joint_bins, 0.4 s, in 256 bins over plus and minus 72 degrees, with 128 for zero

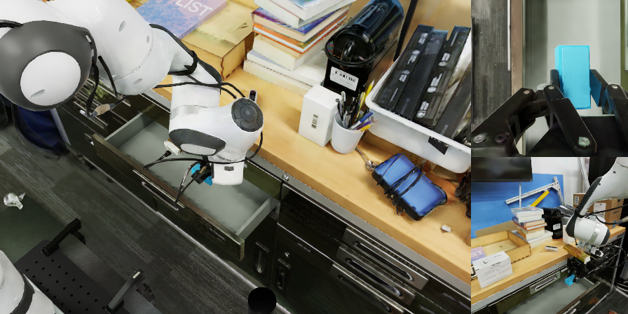R joints -7 24 -2 -128 46 144 39, 522 -10 253, 4 43 -90, 100 4 7, 33. Camera 37 -542 1157, 48 43 -76, 66 -75 0

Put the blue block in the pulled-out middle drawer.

122 148 132 139 134 135 117 1
